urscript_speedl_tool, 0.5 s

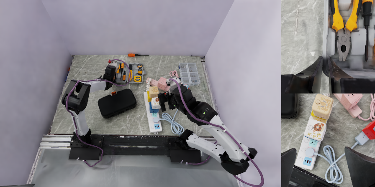R 142 714 372, -35 59 73, 90 -1 44, 88. L -227 922 671, -10 57 82, 98 18 -1, 10. Camera 976, 0 87 50, 100 0 0

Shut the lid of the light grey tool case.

speedl(in_tool([0.000, 0.000, 0.000, 0.00, 0.00, 0.00]), a=5) # right
rq_move(0) # right
speedl(in_tool([-0.003, -0.114, 0.044, -0.20, 0.01, 0.15]), a=5) # left
rq_move(255) # left
